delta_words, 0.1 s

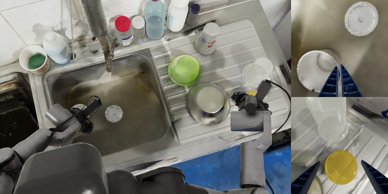R 417 1219 344, 30 81 51, 86 0 -51, 94. L -262 1389 294, 12 96 24, 71 9 -70, 5. Camera 1433, 0 96 28, 100 0 0

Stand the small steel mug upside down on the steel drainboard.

R left 4 up 10 near 6 tipaway 0 open 1 L right 1 up 9 tipaway 0 close 5
